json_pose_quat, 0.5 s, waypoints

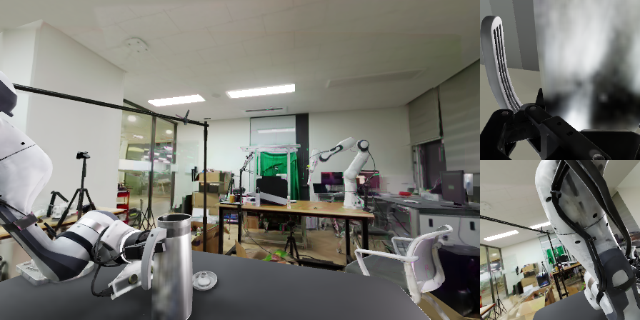R 478 5 207, -9 -97 24, 100 -9 2, 82. Camera 95 -324 366, 91 40 9, 40 -92 1
{"arm": {"position": [0.478, 0.005, 0.207], "rotation": [0.539, 0.460, 0.409, -0.576], "gripper": 0.082}}

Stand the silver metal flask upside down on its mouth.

{"arm": {"position": [0.474, 0.001, 0.217], "rotation": [0.533, 0.452, 0.415, -0.582], "gripper": 0.042}}
